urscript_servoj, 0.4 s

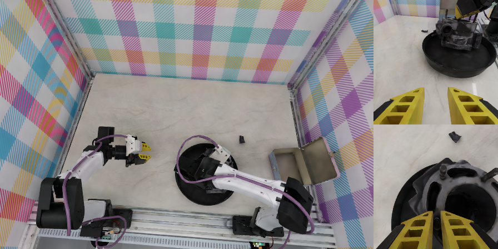R joints 65 87 65 -64 40 102, 213 -103 146, 60 -22 -77, -55 -81 -19, 8. L joints 1 77 34 -20 67 62, 243 153 130, 17 -92 -35, -98 -18 1, 26. Camera -90 -10 1000, 48 1 -88, 5 -100 1
servoj([1.1363, 1.5218, 1.1318, -1.1140, 0.6933, 1.7781]) # right
rq_move(234) # right
servoj([0.0119, 1.3385, 0.5864, -0.3547, 1.1773, 1.0799]) # left
rq_move(184) # left

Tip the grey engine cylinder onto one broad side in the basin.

servoj([0.9791, 1.1790, 0.9290, -0.8931, 0.4660, 1.5751]) # right
rq_move(255) # right
rq_move(182) # left
